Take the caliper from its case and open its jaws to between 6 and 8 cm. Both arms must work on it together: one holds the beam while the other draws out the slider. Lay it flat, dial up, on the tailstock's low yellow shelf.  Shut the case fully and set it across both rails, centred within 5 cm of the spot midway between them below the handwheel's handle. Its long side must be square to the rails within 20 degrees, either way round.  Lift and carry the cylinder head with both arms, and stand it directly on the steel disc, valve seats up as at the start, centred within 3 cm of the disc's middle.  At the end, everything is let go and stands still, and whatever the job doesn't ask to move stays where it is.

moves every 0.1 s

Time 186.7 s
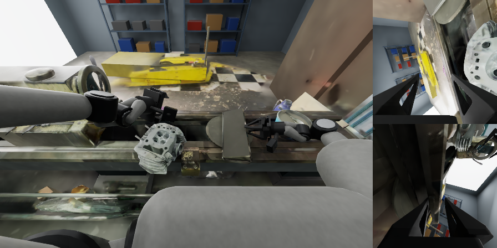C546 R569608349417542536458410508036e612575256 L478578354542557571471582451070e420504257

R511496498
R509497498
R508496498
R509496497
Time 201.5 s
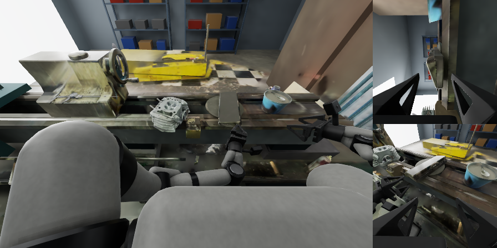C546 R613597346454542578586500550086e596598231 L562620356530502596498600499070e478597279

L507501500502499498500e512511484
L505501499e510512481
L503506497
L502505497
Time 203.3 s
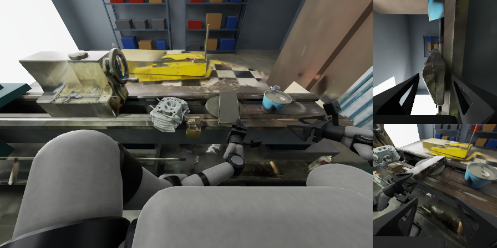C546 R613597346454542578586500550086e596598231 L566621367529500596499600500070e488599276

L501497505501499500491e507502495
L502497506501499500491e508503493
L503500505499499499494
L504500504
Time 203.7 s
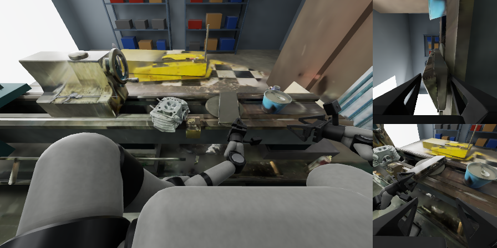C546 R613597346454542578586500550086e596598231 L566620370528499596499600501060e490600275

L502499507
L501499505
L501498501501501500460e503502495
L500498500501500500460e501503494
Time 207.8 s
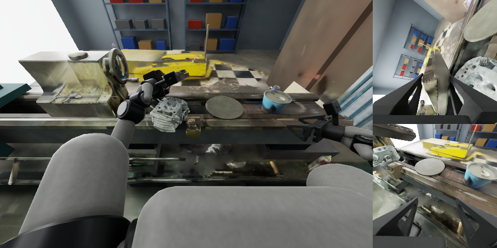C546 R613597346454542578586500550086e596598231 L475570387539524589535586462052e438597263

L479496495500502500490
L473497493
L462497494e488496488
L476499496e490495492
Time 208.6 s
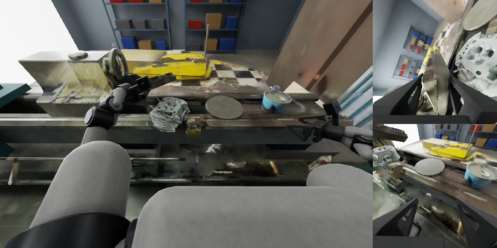C546 R613597346454542578586500550086e596598231 L452573381541525588535585460052e433597255

L478503493
L473500491
L464501492
L475503494500501500490
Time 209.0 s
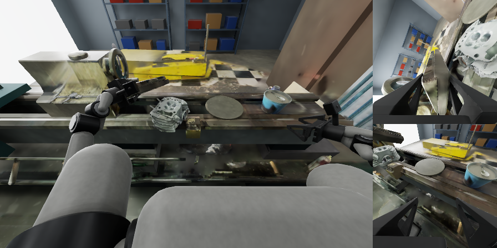C546 R613597346454542578586500550086e596598231 L441576377541526587535584459052e432597251

L483509495503501503490
L482514495508500506490
L481512497507498505490
L482518499507497505490
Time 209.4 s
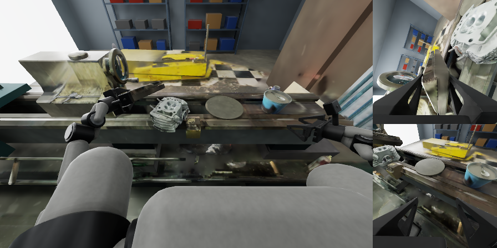C546 R613597346454542578586500550086e596598231 L434584375540523589530588463052e432597248

L488520500511497508490
L493515501509498506490
L493519499508498506490
L490521500512497508490
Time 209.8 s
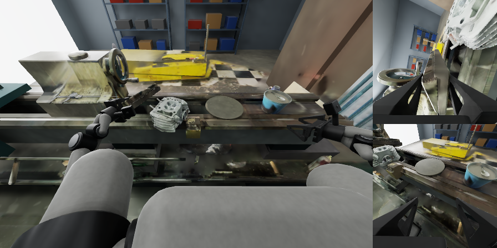C546 R613597346454542578586500550086e596598231 L430594375535516592521595476052e434599246

L493516500509498505490
L495520500507497505490
L495520500511496508490
L496515501509498505490
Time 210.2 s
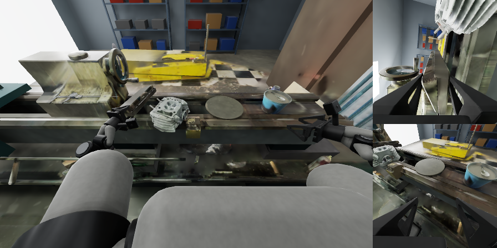C546 R613597346454542578586500550086e596598231 L427606374529510595513598486052e436601246

L496516501507498504490
L496511503509497506490
L499510504509497506490
L500505504507498504490
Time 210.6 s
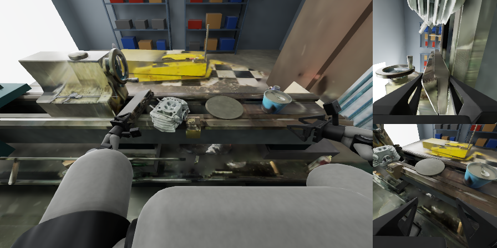C546 R613597346454542578586500550086e596598231 L426614373525506597506600493052e438602247

L500500504506499503490
L500498505505500503490
L500498505504500503490
L501497504504500503490
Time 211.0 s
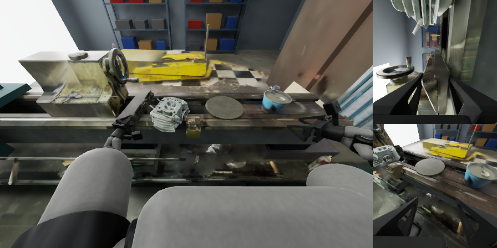C546 R613597346454542578586500550086e596598231 L426618373524503597502600497052e439602248

L501497504504500503490
L501496504504500502490e508503507
L501496505e510504508
L500497504
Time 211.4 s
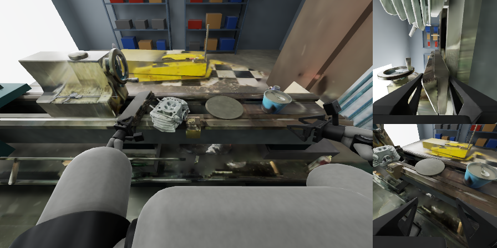C546 R613597346454542578586500550086e596598231 L427620373524501597500600499052e441603250

L498496504
L498496503
L500495503
L500495503
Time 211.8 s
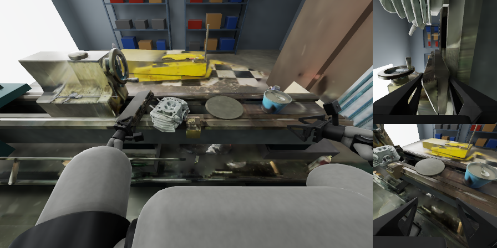C546 R613597346454542578586500550086e596598231 L426620373524500597500600500052e441603250

L500495503
L500496503
L501495502
L501495501
L501497501
L501497501
L500497501
L500497501
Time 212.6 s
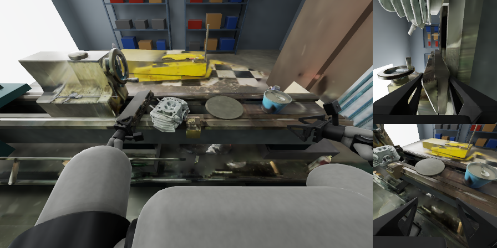C546 R613597346454542578586500550086e596598231 L426620374524500597499600500052e441603251

L500498500
hold
hold
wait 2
L500499500500500500514
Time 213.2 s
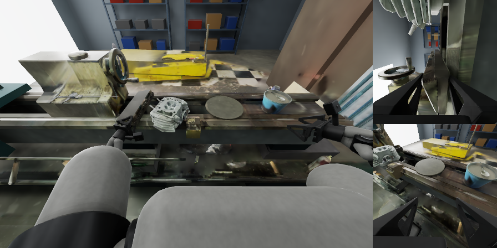C546 R613597346454542578586500550086e596598231 L426620374524500597499600500052e441603251

L500499500500500500511
L500499500500500500510
hold
L500503499
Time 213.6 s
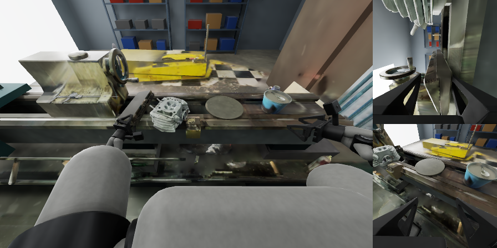C546 R613597346454542578586500550086e596598231 L426619374524499597499600501061e441603251

L500503499
L500503499
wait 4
L500502500
L500503499
L499503497
L499504495
L498504490e509505495
L496504487e510506492
L496503483
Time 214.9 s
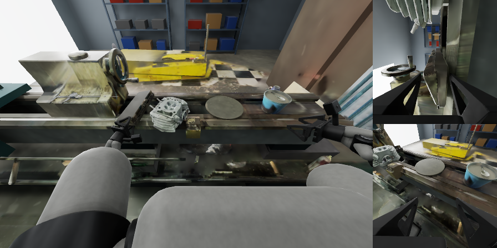C546 R613597346454542578586500550086e596598231 L425620371524499597499600501061e443604250

L498503481
L496503486
L496489494
L494472499e504501496
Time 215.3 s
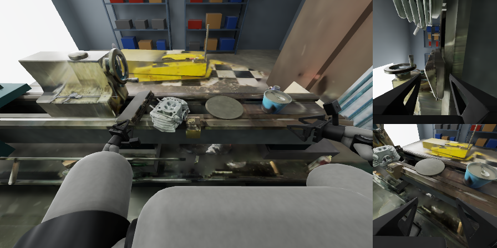C546 R613597346454542578586500550086e596598231 L424619366524500597500600500061e444605245

L494478500e503501499
L499493501
L503502500
L503503500
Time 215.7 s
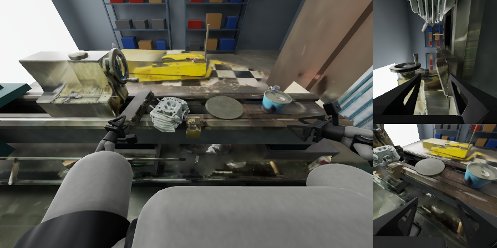C546 R613597346454542578586500550086e596598231 L422614366524499597499600502061e444605245

L503502500
L502502500
hold
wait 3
L501499507
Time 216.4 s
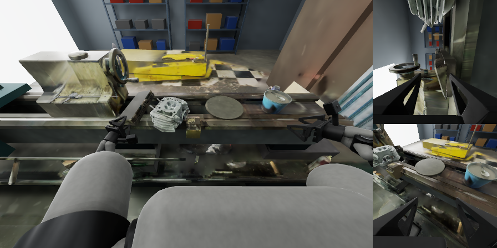C546 R613597346454542578586500550086e596598231 L423614366524499597499600501061e444605245

L503499512
L501498511
L498497511
L498498511
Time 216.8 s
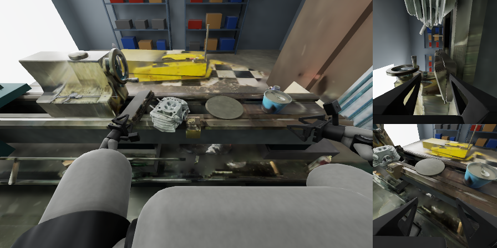C546 R613597346454542578586500550086e596598231 L425615370526500597500600501061e444605248

L499497511
L498497509
L498498508e506501510
L499498509e507501510
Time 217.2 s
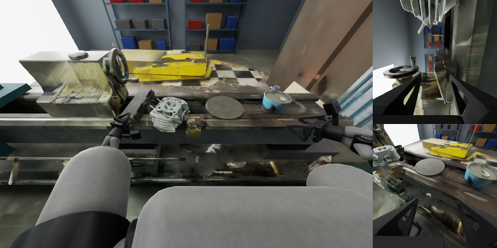C546 R613597346454542578586500550086e596598231 L425615373525500597499600501061e445605251

L498497509
L497498506
L498498503
L498498502
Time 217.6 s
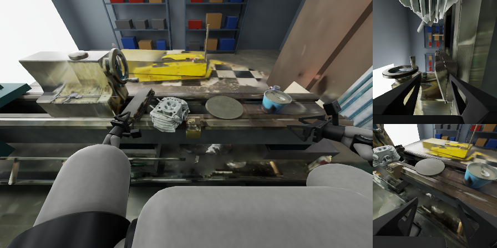C546 R613597346454542578586500550086e596598231 L425615374525499597500600501061e445605253

L498499502
L498498502
hold
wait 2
R490507508502500495500 L496489496
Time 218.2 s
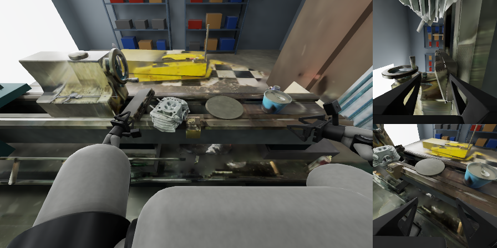C546 R613597347455542579587499550086e596598231 L425614375525500597499600501061e445605253

R480515515504500490500 L493478492499500500500
R478517514504499491500 L492476491
R483517513505500491500 L501477494495502502500
R482517516506501488500 L508478495489503502500
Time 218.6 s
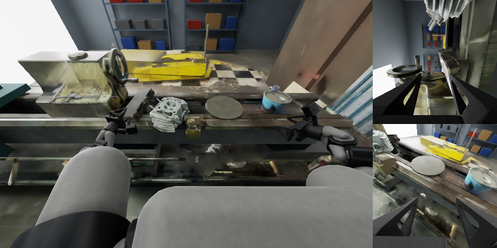C546 R604603353460542581585483550086e594599230 L424606373526505597499600495061e445605251

R478515513505500491500 L508475496491503503500
R480514512505500491500 L510475501490504503506
R479516514506501489500e504497498 L512476506486504503506
R477515512505500491500 L511474506489504503500
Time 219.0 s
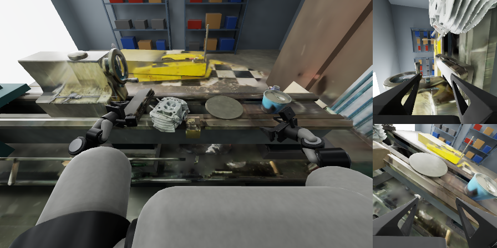C546 R594611359466541585582469548086e594600230 L429597374531522592495598479066e442603250

R479512509506500490500 L513472513491504504505
R478512511507501489500 L515478518488504504505
R473514509506499491500 L519478519489504503500
R475510508506500490500 L520477520490504503500
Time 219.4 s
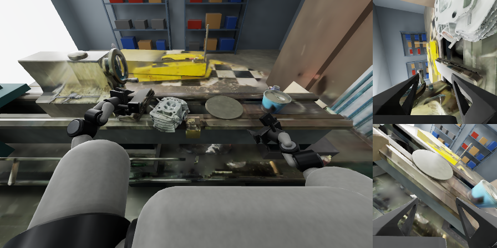C546 R585617362471538588577455545086e594600230 L435589381534537586490593464070e437598258

R475508508507501488500 L523483521487505503500e484479526
R473508506506500491500 L522485519489505503500e486479525
R473504504507500490500 L519486518489504503507
R472503504508500488500 L524490517486504503507
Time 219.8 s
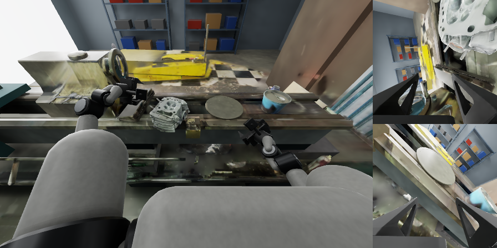C546 R573622364478534591570440540086e594600232 L445585389538553576484584449074e433591268

R472503502506499491500 L524491514488504502500
R477501500506500490500 L524487512490504502500
R476500498506501488500e504497508 L527492510487504502500
R474501497505500490500e504497508 L529494508488505501500
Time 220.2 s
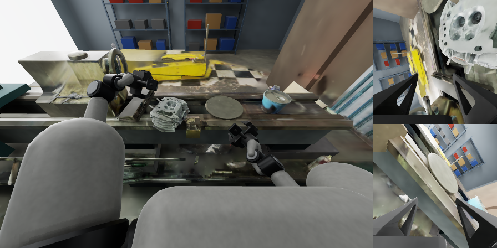C546 R561624362481530593560429536086e594600234 L456583393540567563477574436076e432583278

R476498495506500489500 L529492506489505501507
R476496494507501487500 L532497503486505502507
R476498493505500491500 L530497501489505501500e500479517
R478496490505500490500 L526497499489504501500e497477515
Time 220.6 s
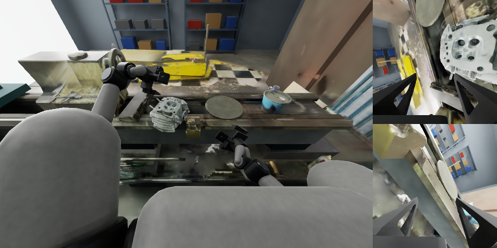C546 R551625359485527595548418531086e593601235 L469583395543577548471562427082e434576286

R477493487507501487500 L524502495486504503500
R477494488506499492500 L520502495489504503500
R482494487506500492500 L521501494490504502505e499478511
R481491483508501488500 L523506490486504503505e499472513
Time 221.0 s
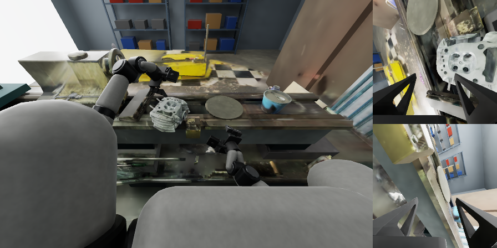C546 R542622353488520597534409522086e592601235 L479586392542585531464547419084e435569291

R478495482505499492500 L516504491488503504500
R485493481506500492500 L513500493489502504500
R485489477508501489500e492501486 L519505489487503504500e506476512
R481491478506499492500e491502486 L522506488488504503500e504475511
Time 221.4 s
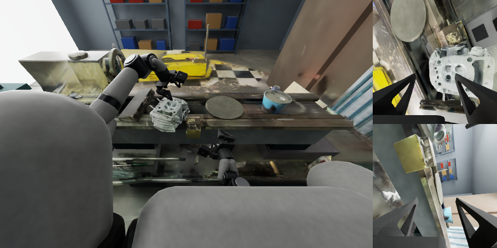C546 R534619344489512599521403514086e590601232 L487589388538592513458529414085e437560296

R485494476504500492500 L515502490489503503500
R487490476506500491500 L511501492489501503500
R486489477506499492500 L518506488488503503500e511481510
R494496486503499495500 L514503492493503501500e505479507
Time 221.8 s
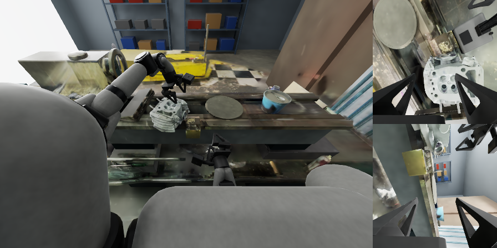C546 R528615336489506599511401507086e589601228 L492593384533594497454514412085e440554300

R495496488502499496500 L507498497496501501505
R495494487503499495500 L506496498496500501505
R494494486503499496500 L507503494494501502500e507484505
R496497489502499497500 L509504493494502501500e506481505
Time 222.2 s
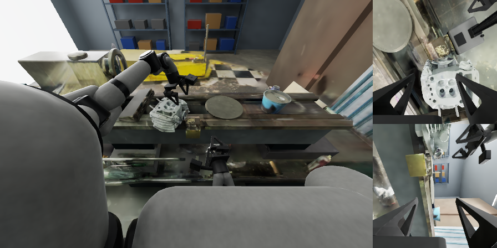C546 R526614332488503599505400504086e589600227 L494594382531595490453506412089e442549302

R497496492502500497500 L506498498497500501500
R497495492502500497500 L505494500499500500500
R497497492 L508499497497501500500
R497498492501500498500 L506502496496501500500e507483504
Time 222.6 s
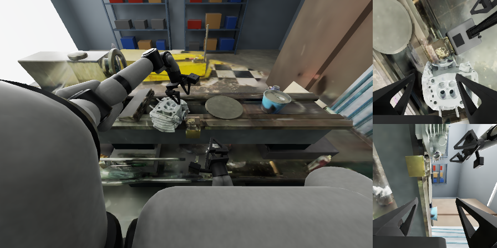C546 R525612329488501599502400501086e590599226 L496594381530594486453502412089e444545303

R497497493501499497500e506496504 L505503495496501501500e507479503
R498499495e507496507 L503495501
L503492502
R501499501 L504498500
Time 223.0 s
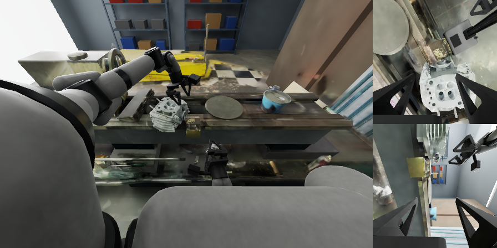C546 R524612327487501599501400501086e591598227 L496593381529595485453500412089e445541304

L503500499
L503500499
L502500499
hold
hold
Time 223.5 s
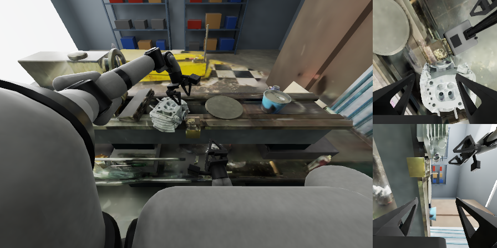C546 R524612327487501599500400501086e591598227 L496593381529594485453500412089e445541304

hold
B501506500
B502510500
B504515500
B505517500
B506518500
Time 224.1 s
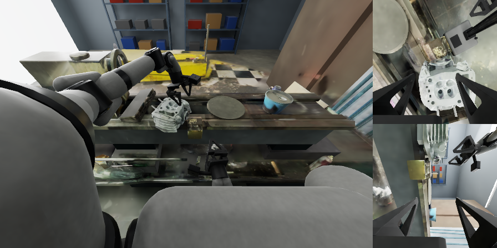C546 R524616329488501599500400501086e590602228 L497597383529594484452500413089e445545306

B506518500
B506518500
B506518500
B506518500
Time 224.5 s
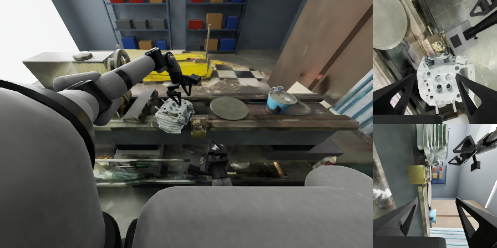C546 R524611327487501599500400501086e590597226 L496592381529594485452500412089e445540304

B506518500
B505518500
B505518500
B505518500
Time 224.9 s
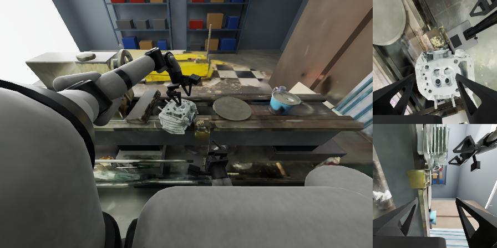C546 R523609325488501599500400501086e589596224 L496591379529594484452500412089e444538302

B506518500
B506518500
B506518500
B506518500
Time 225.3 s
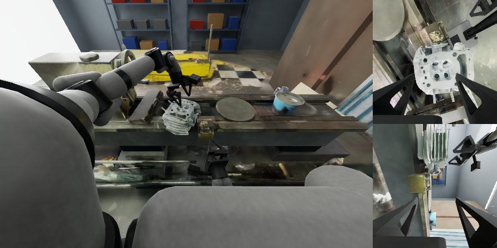C546 R524612325487501599500400501086e591598225 L497594379529594484452500412089e446541303

B506518500
B506518500
B506518500
B506518500
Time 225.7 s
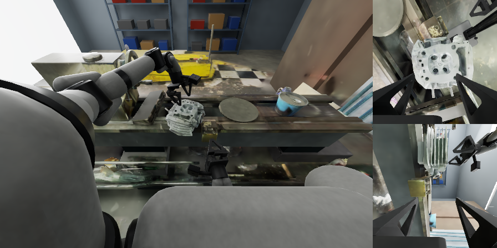C546 R524613325488501599500400501086e590599224 L497594379529594484452500412089e445541303

B506518500
B506518500
B506518500
B505518500
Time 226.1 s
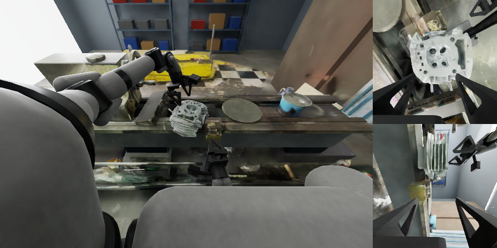C546 R521614327487501599500400501086e587600227 L494595381529594484452500412089e442542305

B505517500
B505517500
B506517500
B506518500
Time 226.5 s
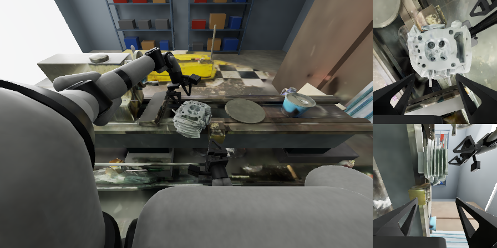C546 R521614327488501599500400501086e587600226 L494595381529594484451500413089e442542304

B506518500
B506518500
B506518500
B506518500
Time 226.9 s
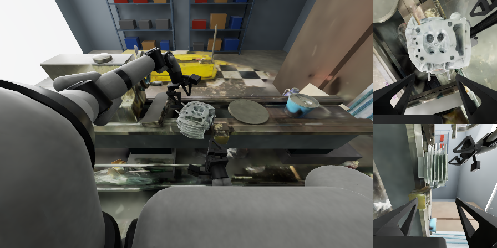C546 R524612327488501599500400501086e590598226 L497594381529594484451500413089e445541305

B506518500
B506518500
B506518500
B506518500
